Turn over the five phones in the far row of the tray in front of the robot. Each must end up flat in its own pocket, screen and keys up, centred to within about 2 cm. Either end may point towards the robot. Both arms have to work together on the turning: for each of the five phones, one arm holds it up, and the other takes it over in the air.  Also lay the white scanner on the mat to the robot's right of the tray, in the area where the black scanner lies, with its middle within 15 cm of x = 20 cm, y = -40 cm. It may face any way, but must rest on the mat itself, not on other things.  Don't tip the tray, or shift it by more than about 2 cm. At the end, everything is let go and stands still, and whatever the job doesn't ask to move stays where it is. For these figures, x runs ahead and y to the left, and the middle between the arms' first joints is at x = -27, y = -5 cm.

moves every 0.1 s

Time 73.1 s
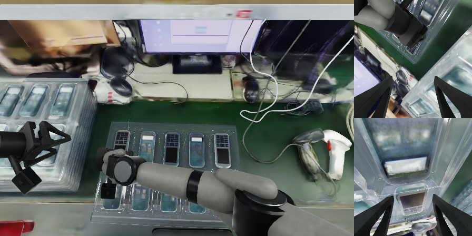C561 R445671302484592537402481505062e532590253 L421628297548582531424556467065e412550215

R501499502
R501493502
R501486501
R505476501494500494505
R514473502487500488505
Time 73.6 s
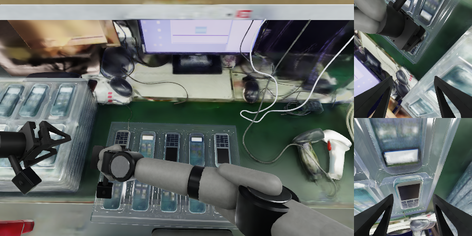C561 R446665302488594532401485506064e533587254 L421628297548582531424556467065e412550215

R522474504486498486500
R526478502486497487500
R531486502492499492500e519495509
R536492504498501497500e536503510
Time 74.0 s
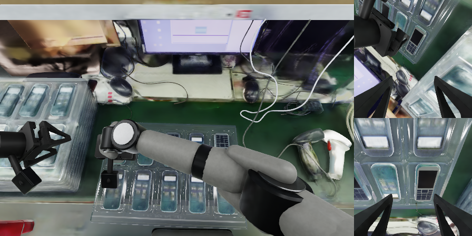C561 R454657303500598519400499504065e534580257 L421628297548582531424556467065e412550215

R526499502
R530506506500502497500
R526506503
R521504501
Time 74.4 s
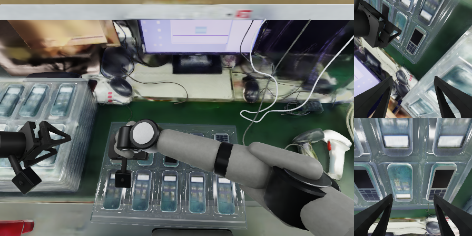C561 R462657303499598518400498504065e544582259 L421628297548582531424556467065e412550215

R517508502
R512509501
R509510499
R505507499
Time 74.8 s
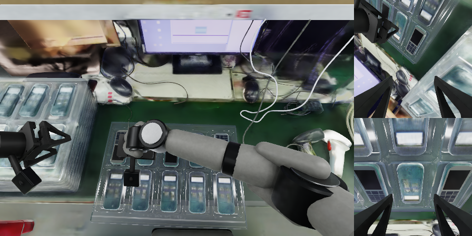C561 R468660304501598518400500505065e548583260 L421628297548582531424556467065e412550215

R502507498
R500507498
R500508498
R502508499
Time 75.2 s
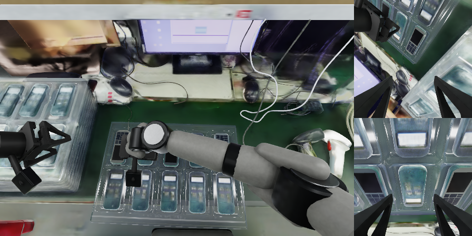C561 R469663304501598518400500506065e548583259 L421628297548582531424556467065e412550215

R499507497
R498507497
R499506498
R499504498
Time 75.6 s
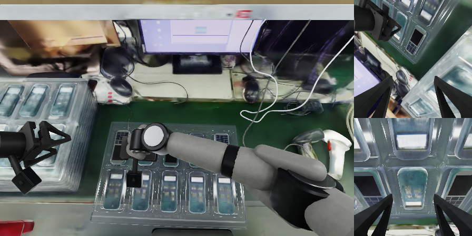C561 R469665304501598518400500506065e547584259 L421628297548582531424556467065e412550215

R499502498
R499501498
R500501498
R500501498
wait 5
R500506499499499500500
R500511498499498500500
